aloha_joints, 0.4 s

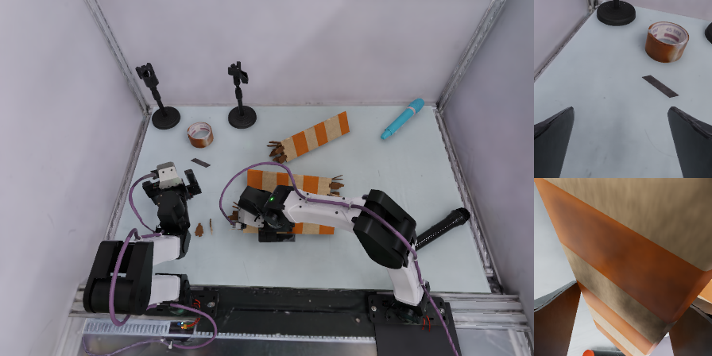R joints 63 116 85 -50 17 -30, 236 9 54, 34 1 -94, 94 2 34, 75. L joints -1 73 9 58 -21 -3, 336 355 128, 94 33 -8, 33 -94 3, 86. Camera -184 21 963, 53 6 -85, 4 -100 -4
[-0.013, 1.278, 0.164, 1.018, -0.360, -0.044, 1.00, 1.107, 2.024, 1.492, -0.871, 0.293, -0.520, 0.87]

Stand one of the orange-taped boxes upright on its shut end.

[-0.013, 1.278, 0.164, 1.018, -0.360, -0.044, 1.00, 1.139, 1.911, 1.472, -0.768, 0.428, -0.363, 0.80]
